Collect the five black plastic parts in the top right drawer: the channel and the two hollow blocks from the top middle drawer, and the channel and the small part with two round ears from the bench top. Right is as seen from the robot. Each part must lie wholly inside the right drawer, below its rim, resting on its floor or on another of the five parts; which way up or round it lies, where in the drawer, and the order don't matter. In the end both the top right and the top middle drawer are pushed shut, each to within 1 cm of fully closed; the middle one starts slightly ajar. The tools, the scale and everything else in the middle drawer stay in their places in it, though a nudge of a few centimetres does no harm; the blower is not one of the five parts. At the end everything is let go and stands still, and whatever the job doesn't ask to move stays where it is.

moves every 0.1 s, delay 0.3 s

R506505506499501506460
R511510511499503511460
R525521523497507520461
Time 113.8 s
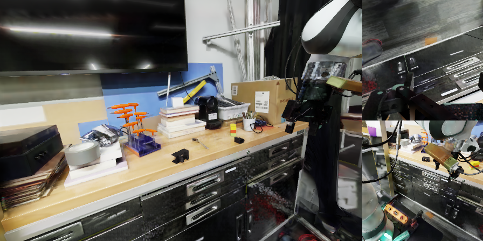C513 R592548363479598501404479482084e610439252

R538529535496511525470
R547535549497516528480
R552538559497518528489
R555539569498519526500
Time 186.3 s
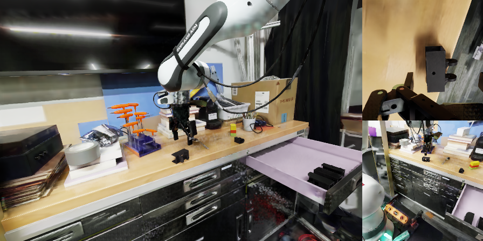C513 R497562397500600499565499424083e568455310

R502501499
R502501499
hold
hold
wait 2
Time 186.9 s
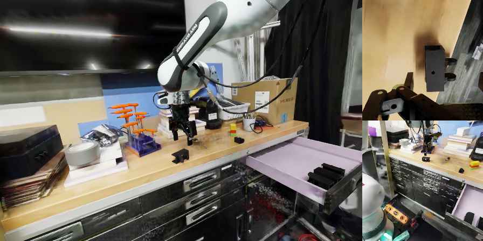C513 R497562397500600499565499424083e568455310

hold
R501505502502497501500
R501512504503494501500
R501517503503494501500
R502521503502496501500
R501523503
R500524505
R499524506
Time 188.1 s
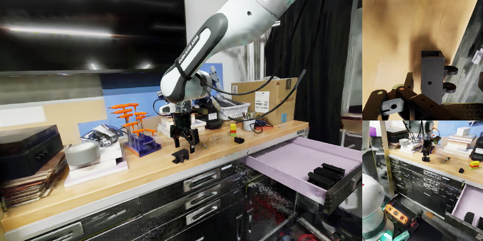C513 R498571396501600500569499427083e567456311

R498512505
R497507506
R497504506
R497503506501499501481
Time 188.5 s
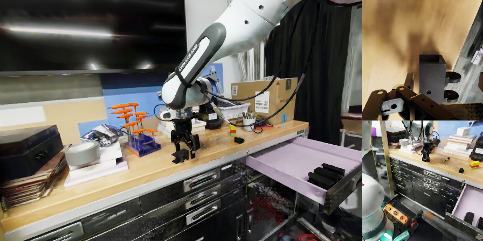C513 R499576395501600499569498428083e566458313

R497503506501499501481
R498503505501500501460
R498503504501500500460
R498502503500500500460
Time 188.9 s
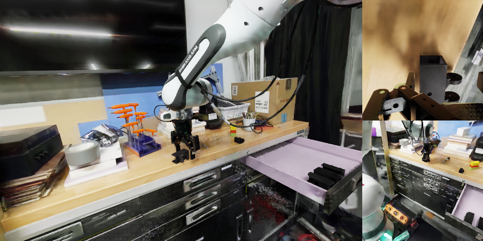C513 R499577395501600499569499428076e566458313

R498501502500500500460
R498501502500500500460
R498501502500500500460
R498501501
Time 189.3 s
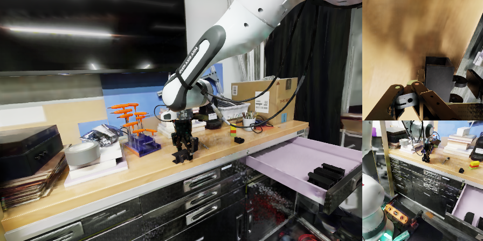C513 R499577396500600500569500428056e566458314

R499501501
hold
hold
hold
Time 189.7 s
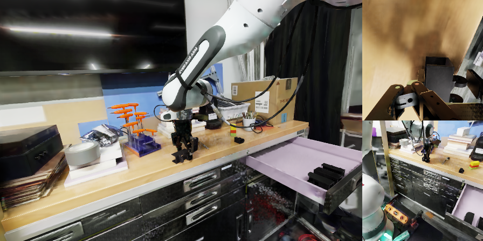C513 R498577397500600500569500428056e566459314

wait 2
R503490495498500498490
R506479491496501497490
R509457500497505497490
R511437512499508497490
R530436528503518497490
R550443539506527497490
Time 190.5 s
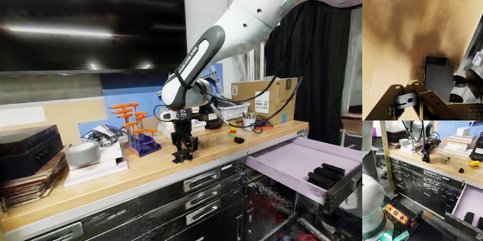C513 R498576396501600499569498428056e567458314

R570461542507532495490
R581474539507534494490
R583482534505535494490
R582484530505535494490
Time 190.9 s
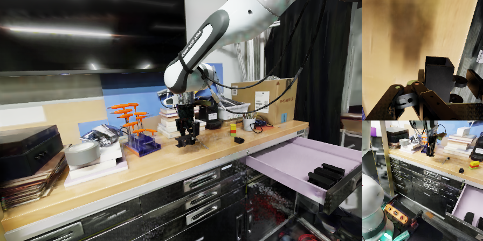C513 R506562407503600502557500418056e569456313

R580484529505534494490
R579483529505534494490
R578483529505534495490
R577484530505533496490
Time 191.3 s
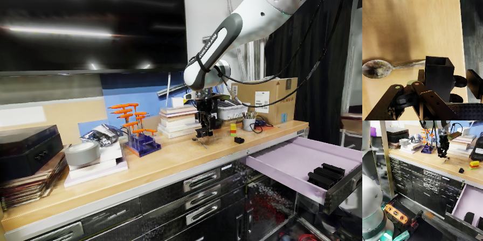C513 R530560421510599507527504404056e574456314

R578487529504533496490
R578491529504532496490
R579494527503532497490
R579496526503531498490
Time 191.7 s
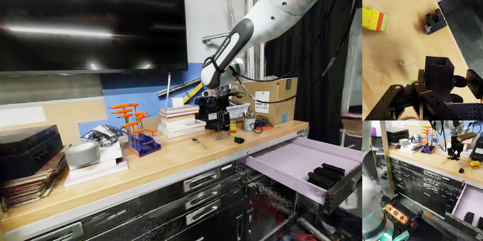C513 R555558431516598508495509401056e578456317

R579499522503530499490
R578500520502529501490
R577503516502528503490
R577504514502527504490
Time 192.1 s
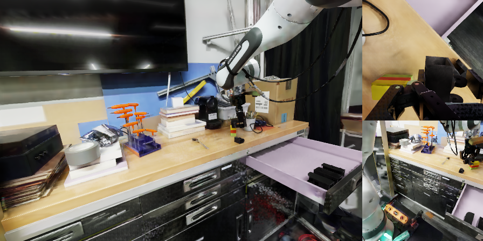C513 R580558440522597507466514407056e583459322

R577506511502525504490
R577508508502524505490
R576511505502522506490
R576513503502520507490
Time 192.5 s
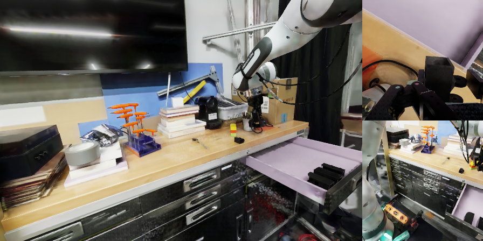C513 R606562446522597504444516419056e589464328

R576515500502519507490
R576516498502517508490
R575518494502514509490
R574519492502512509490
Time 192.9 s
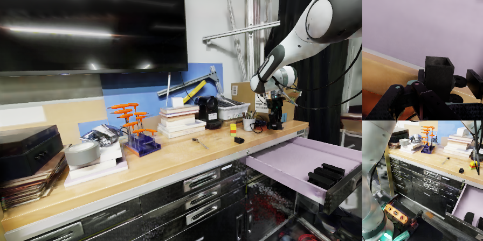C513 R632568446518598500428514432056e598469332

R573521490503510510490
R572522489503509510490
R567528490504508510490
R562534492504507509490
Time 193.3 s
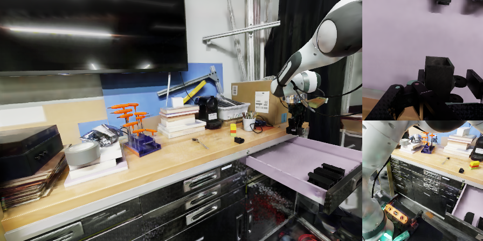C513 R657577442511599498417508444056e609476336

R546540497504506507490
R532545503504504504490
R515548509504502502490
R503550512503501501490
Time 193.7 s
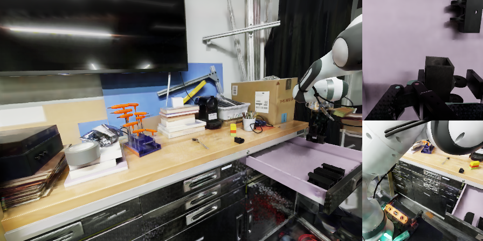C513 R680588435503600498412502452056e621484337

R497541513
R497530512
R498518511502501502490
R499510510
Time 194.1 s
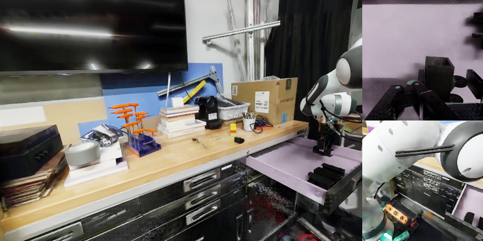C513 R686606433501600498411500455056e627495339

R500500510503501502490
R499497508502501502490
R498497506
R498498506
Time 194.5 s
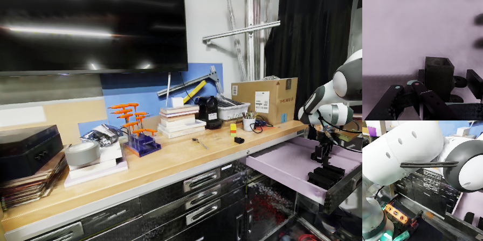C513 R685615434501600498411500454056e628502341

R497497505502501502527
R497497505501501502527
R497497504501501502527
R498496504501501502521
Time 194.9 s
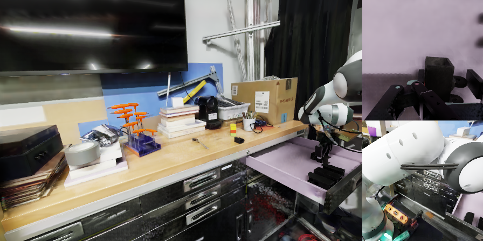C513 R686615435501600498411501454056e628503341

R499494503501501501512
R500493502
R500494500
R499495498
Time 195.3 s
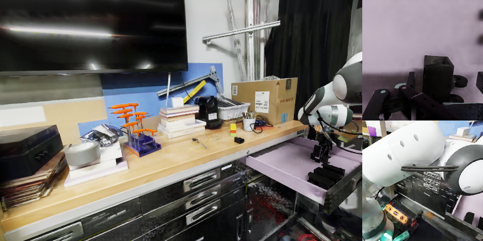C513 R685616435500600499411500455081e628504341

R499497497
R499498497
R500498497
R500498497
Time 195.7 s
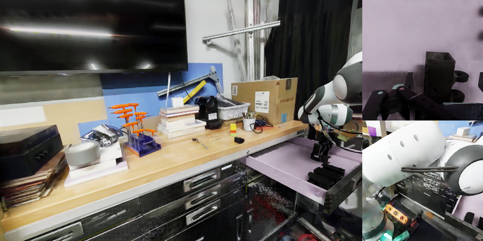C513 R685615436500600500411500455083e628504341

R500498498
R500498498
R500499498
R499500498
R499500498
R499500498
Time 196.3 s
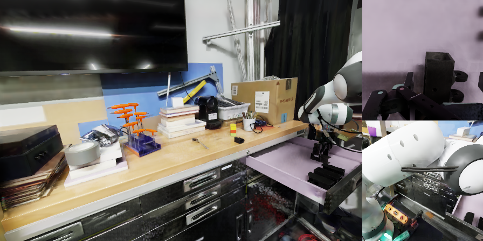C513 R685615436500600500410500455083e628503341

R499500498
hold
hold
hold
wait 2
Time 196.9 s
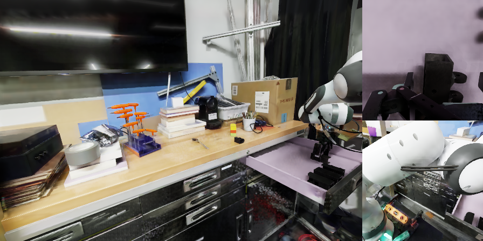C513 R685615436499600499410499456083e628503341

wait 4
R500489499500499500500
R498477497499499501500
R498454497
R497435497498500500500
R481427499499499500500
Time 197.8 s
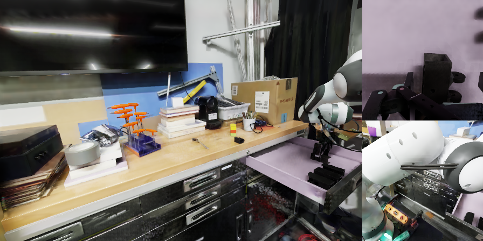C513 R685614435500600499411499455083e628501341

R465427501500498499500
R442442501499497499500
R427456499498496498500
R418468495497496498500
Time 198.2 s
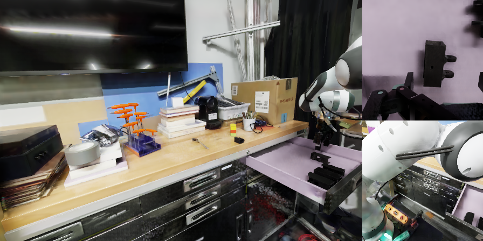C513 R684597438500600501411500454083e625492339

R417473493497497498500
R420474493498498498481
R423473494499499497481
R425472494500500497483
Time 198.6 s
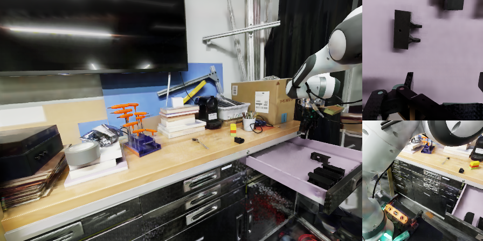C513 R662582440499600502414500449083e615478336

R424472495500500497493
R423472496
R423473496500502497500
R422473495500504498500
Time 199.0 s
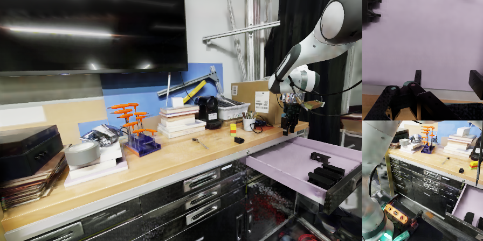C513 R637574439498600500416498446063e605468331

R422474494500506498500
R423474492500508498500
R423475490499510497500
R424478488499511498500
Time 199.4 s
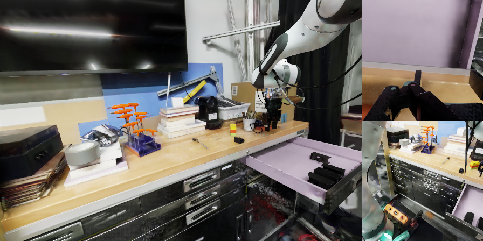C513 R611567438498600500415499447064e596461326

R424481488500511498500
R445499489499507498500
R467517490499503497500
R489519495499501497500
